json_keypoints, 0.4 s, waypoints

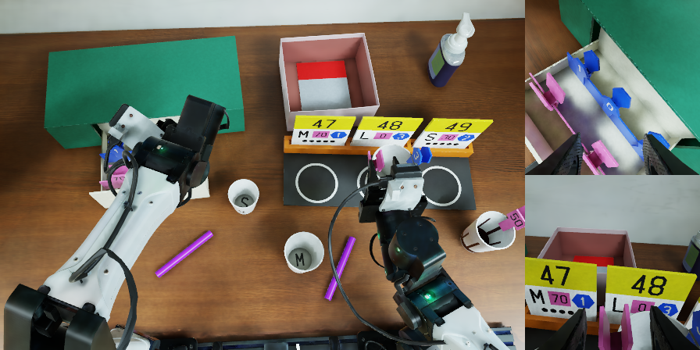R 300 -191 194, 99 -1 -17, 1 -100 8, 37. L 362 216 186, 53 49 -70, 80 -56 22, 37. Camera 26 38 897, 35 -2 -93, -4 -100 1
{"right": {"points": [181.9, -190.4, 214.0, 300.0, -162.6, 191.7, 300.5, -219.6, 196.3]}, "left": {"points": [298.6, 157.8, 269.1, 384.6, 200.4, 191.7, 339.0, 232.1, 179.4]}}

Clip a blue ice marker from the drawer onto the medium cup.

{"right": {"points": [181.9, -190.3, 214.1, 300.1, -162.1, 191.8, 300.5, -220.1, 196.5]}, "left": {"points": [383.5, 212.4, 235.4, 432.1, 271.2, 138.6, 376.4, 277.1, 130.8]}}
